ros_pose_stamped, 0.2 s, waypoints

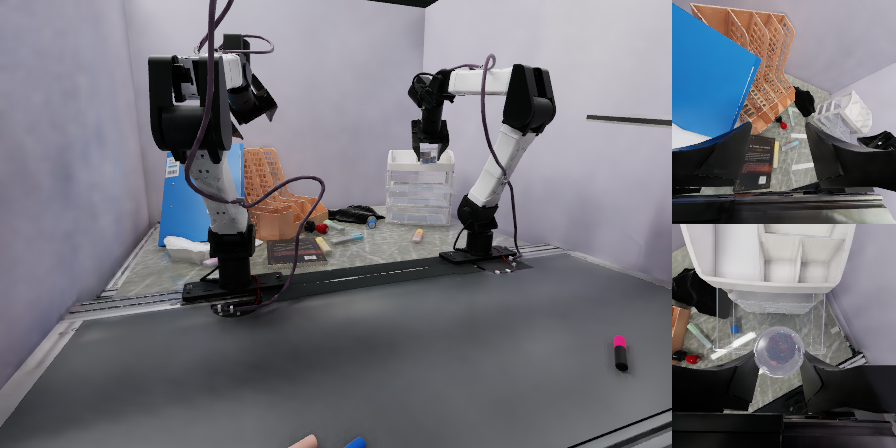R 273 -318 259, 64 -38 -67, -47 -88 6, 58. L 282 226 346, 94 -17 -28, 0 -86 52, 87. Camera -677 316 307, 92 -31 -24, -32 -95 0
right_pose: {position: {x: 0.2735, y: -0.3185, z: 0.2586}, orientation: {x: 0.889, y: -0.211, z: 0.387, w: 0.124}}
right_gripper: {position: 0.0575}
left_pose: {position: {x: 0.2815, y: 0.2263, z: 0.3461}, orientation: {x: 0.786, y: 0.156, z: 0.557, w: 0.217}}
left_gripper: {position: 0.0868}

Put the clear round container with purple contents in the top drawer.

right_pose: {position: {x: 0.3237, y: -0.3217, z: 0.2506}, orientation: {x: 0.890, y: -0.160, z: 0.420, w: 0.075}}
right_gripper: {position: 0.0436}
left_pose: {position: {x: 0.2815, y: 0.2263, z: 0.3461}, orientation: {x: 0.786, y: 0.156, z: 0.557, w: 0.218}}
